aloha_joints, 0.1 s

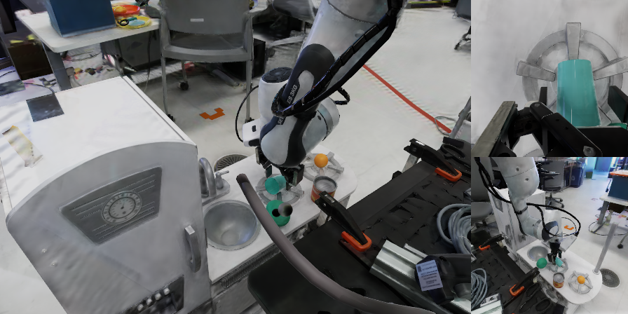R joints 10 73 -8 -91 -5 165 -91, 608 9 52, 4 -15 -99, -97 -23 0, 68. Camera 124 463 685, 65 -41 -64, -54 -84 0
[0.181, 1.281, -0.143, -1.584, -0.085, 2.880, -1.581, 0.77]

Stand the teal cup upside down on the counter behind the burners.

[-0.184, 1.272, 0.155, -1.538, -0.068, 2.763, -1.885, 0.76]
